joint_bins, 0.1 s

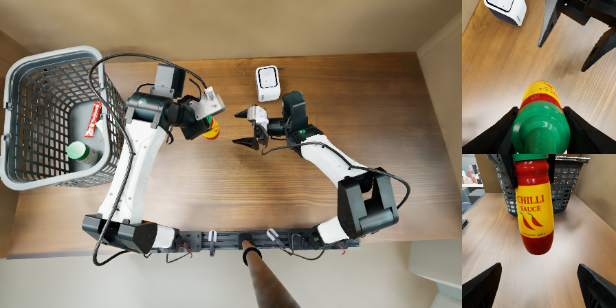R joints 17 99 57 7 -62 -34, 348 15 194, 11 96 -26, 99 -9 6, 86. L joints -13 93 99 -73 19 48, 342 115 265, 27 -41 -87, -90 -42 -8, 43. Camera 43 34 905, 29 1 -96, -2 -100 -2

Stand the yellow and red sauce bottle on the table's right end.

128 129 129 127 128 127 212 126 129 127 129 128 128 0
